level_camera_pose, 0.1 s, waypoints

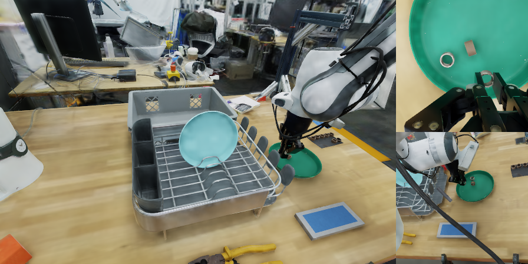R 322 434 503, 0 100 1, 1 1 -100, 18. Camera 480, 3 58 81, 100 -5 0
R580608376500600501501501400018

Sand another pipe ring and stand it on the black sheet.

R584602369500600500501500400000
